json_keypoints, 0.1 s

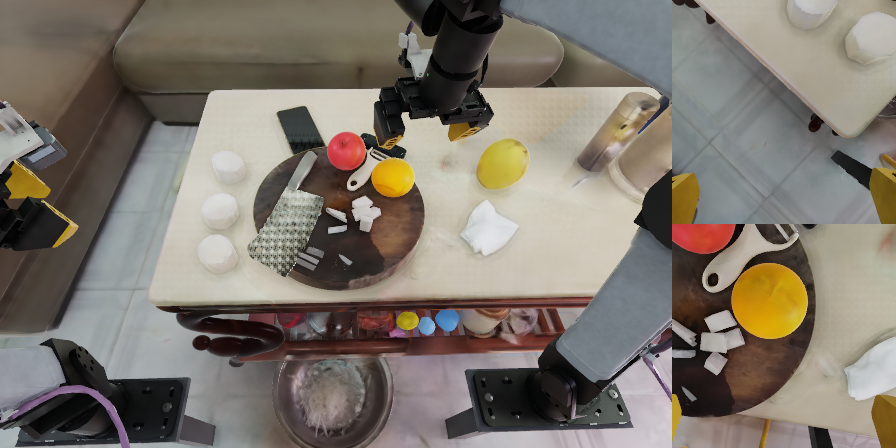R 325 -144 203, 19 5 -98, 18 -98 -2, 92. L 225 371 173, 34 -34 -88, -71 -70 0, 85. Camera -77 -4 549, 58 -2 -82, -3 -100 1
{"right": {"points": [302.1, -150.9, 320.2, 315.3, -89.3, 203.7, 335.0, -199.6, 201.5]}, "left": {"points": [184.1, 411.3, 278.4, 187.4, 333.5, 173.0, 262.2, 407.7, 173.2]}}

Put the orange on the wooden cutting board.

{"right": {"points": [303.9, -150.5, 314.9, 314.7, -89.0, 197.9, 334.4, -200.2, 195.7]}, "left": {"points": [184.3, 411.4, 278.5, 187.3, 333.4, 173.1, 262.3, 407.7, 173.1]}}
